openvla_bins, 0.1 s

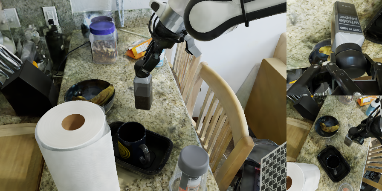R -3 -83 775, -48 65 59, -10 62 -78, 51. Camera 628, 0 -77 -63

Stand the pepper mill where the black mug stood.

133 128 131 127 129 130 30
